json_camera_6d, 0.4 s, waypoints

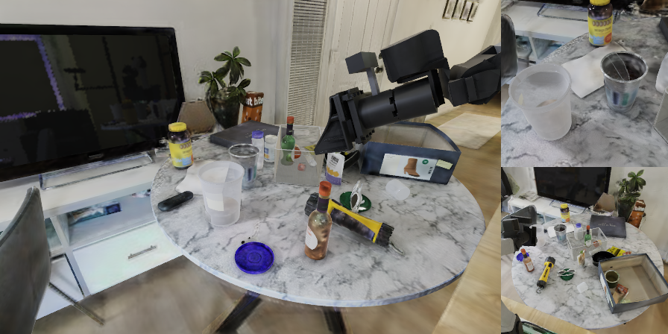R 155 -41 519, -73 15 67, 61 -32 73, 49. Camera 433, 0 -89 -46
{"arm": {"position": [0.155, -0.041, 0.519], "rotation": [-0.323, -0.936, -0.138, 0.607, -0.317, 0.729], "gripper": 0.049}}

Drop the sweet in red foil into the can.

{"arm": {"position": [0.158, -0.082, 0.625], "rotation": [-0.165, -0.979, 0.117, 0.912, -0.107, 0.396], "gripper": 0.046}}
